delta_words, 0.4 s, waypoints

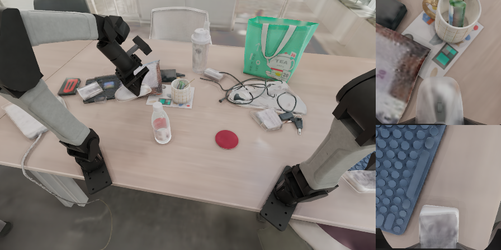R 519 470 195, 20 98 1, 1 1 -100, 46. L -212 433 541, 37 91 20, 54 -3 -84, 63. Camera 542, 0 77 64, 100 0 0

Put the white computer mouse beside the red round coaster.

R right 10 down 43 near 22 ccw 1 tipright 1 close 11 L right 138 up 16 near 8 tipaway 2 cw 10 tipright 1 close 7
